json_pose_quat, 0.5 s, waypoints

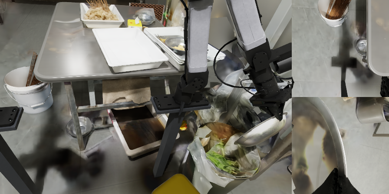R -159 -579 61, -54 -45 -71, -74 -15 65, 4. L 279 357 313, 46 0 -89, 0 -100 0, 94. Camera -414 -17 427, 72 -27 -64, -25 -96 12
{"right": {"position": [-0.159, -0.579, 0.061], "rotation": [0.366, 0.753, -0.539, -0.093], "gripper": 0.004}, "left": {"position": [0.279, 0.357, 0.313], "rotation": [0.001, 0.972, 0.001, 0.236], "gripper": 0.094}}

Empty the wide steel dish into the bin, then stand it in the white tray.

{"right": {"position": [-0.132, -0.572, 0.085], "rotation": [0.330, 0.763, -0.553, -0.064], "gripper": 0.000}, "left": {"position": [0.279, 0.357, 0.314]}}
